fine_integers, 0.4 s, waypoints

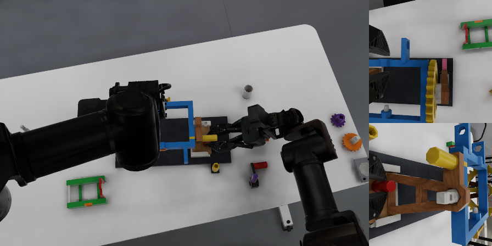R 490 -163 39, 12 86 -50, 99 -14 0, 17. L 467 0 207, 0 -2 -100, 99 -14 0, 26. Camera 149 -28 1099, 36 -7 -93, -18 -98 0
49015,-16250,3851,-17075,-14862,-9918,1683,46710,-11,20742,23553,20555,-206,2640

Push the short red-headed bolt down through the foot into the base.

48978,-16233,3362,-17106,-14785,-9802,72,46641,53,20713,23590,20518,-231,2764
